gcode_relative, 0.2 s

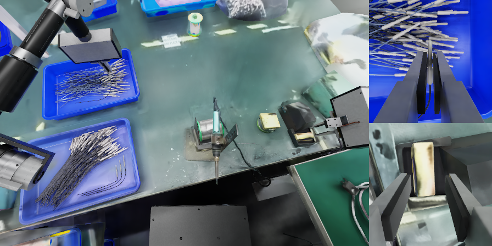R 455 -376 92, 10 17 -98, 99 3 10, 25. L 698 359 114, 12 2 -99, 15 -99 0, 4. Camera 257 79 638, 39 -1 -92, -1 -100 0

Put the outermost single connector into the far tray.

T1 G91 G1 X0.0 Y0.0 Z0.0 A0.0 B0.0 C0.0 S24.1
T2 G91 G1 X12.1 Y7.9 Z3.5 A0.0 B-0.7 C0.2 S0.0
